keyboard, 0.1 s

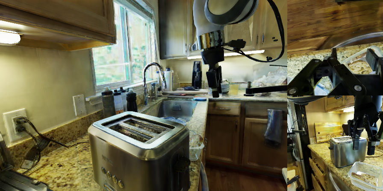R 272 104 538, 16 99 2, -58 11 -81, 54. Camera 350, -1 18 98, 100 6 0

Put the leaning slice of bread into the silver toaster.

> a4 f4 e4 j2
